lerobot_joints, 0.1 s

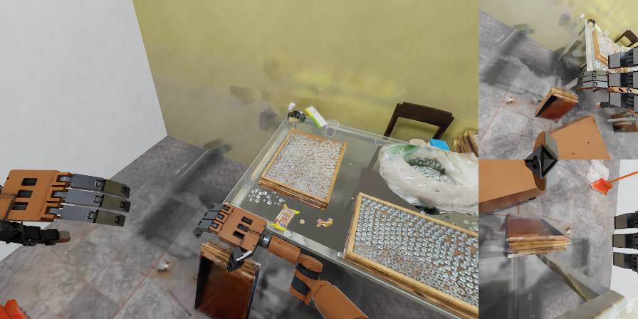R joints 119 -105 -88 -23 103 56 -140, 466 46 -60, -13 -2 -99, -97 -18 13, 114, tips -129 -30 147, -225 -161 107, -202 -193 106, -176 -221 96. L joints -110 -48 -99 57 -128 -122 -65, 437 440 179, 30 3 -95, 66 -73 19, 115, tips -132 40 142, -208 171 112, -183 202 110, -152 224 100. Torso joints 556. Base. Camera 85 2 736, 74 -1 -67, -1 -100 0
{"right_j1.pos": 119.2, "right_j2.pos": -104.9, "right_j3.pos": -87.7, "right_j4.pos": -23.0, "right_j5.pos": 102.7, "right_j6.pos": 55.5, "right_j7.pos": -140.1, "right_grip.pos": 100, "right_thumb_x.pos": -129.5, "right_thumb_y.pos": -29.6, "right_thumb_z.pos": 147.4, "right_index_x.pos": -225.5, "right_index_y.pos": -160.7, "right_index_z.pos": 107.5, "right_middle_x.pos": -202.0, "right_middle_y.pos": -192.9, "right_middle_z.pos": 105.5, "right_ring_x.pos": -175.8, "right_ring_y.pos": -220.7, "right_ring_z.pos": 95.6, "left_j1.pos": -110.4, "left_j2.pos": -47.8, "left_j3.pos": -98.9, "left_j4.pos": 56.9, "left_j5.pos": -127.6, "left_j6.pos": -121.8, "left_j7.pos": -65.2, "left_grip.pos": 95, "left_thumb_x.pos": -131.9, "left_thumb_y.pos": 39.7, "left_thumb_z.pos": 142.2, "left_index_x.pos": -208.0, "left_index_y.pos": 171.2, "left_index_z.pos": 111.7, "left_middle_x.pos": -183.3, "left_middle_y.pos": 201.9, "left_middle_z.pos": 109.9, "left_ring_x.pos": -151.9, "left_ring_y.pos": 224.1, "left_ring_z.pos": 99.9, "t1.pos": 556.0, "forward.pos": 0.0, "left.pos": 0.0, "turn_left.pos": 0.0}

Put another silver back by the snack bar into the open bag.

{"right_j1.pos": 119.6, "right_j2.pos": -104.9, "right_j3.pos": -87.4, "right_j4.pos": -21.4, "right_j5.pos": 103.4, "right_j6.pos": 56.0, "right_j7.pos": -141.6, "right_grip.pos": 100, "right_thumb_x.pos": -129.1, "right_thumb_y.pos": -29.6, "right_thumb_z.pos": 147.4, "right_index_x.pos": -225.5, "right_index_y.pos": -160.7, "right_index_z.pos": 107.5, "right_middle_x.pos": -201.6, "right_middle_y.pos": -192.6, "right_middle_z.pos": 105.8, "right_ring_x.pos": -175.1, "right_ring_y.pos": -220.2, "right_ring_z.pos": 96.2, "left_j1.pos": -110.4, "left_j2.pos": -47.8, "left_j3.pos": -98.9, "left_j4.pos": 56.9, "left_j5.pos": -127.6, "left_j6.pos": -121.8, "left_j7.pos": -65.2, "left_grip.pos": 94, "left_thumb_x.pos": -131.7, "left_thumb_y.pos": 39.3, "left_thumb_z.pos": 142.4, "left_index_x.pos": -208.5, "left_index_y.pos": 171.6, "left_index_z.pos": 111.3, "left_middle_x.pos": -183.6, "left_middle_y.pos": 202.1, "left_middle_z.pos": 109.7, "left_ring_x.pos": -151.5, "left_ring_y.pos": 223.7, "left_ring_z.pos": 100.3, "t1.pos": 556.0, "forward.pos": 0.0, "left.pos": 0.0, "turn_left.pos": 0.0}
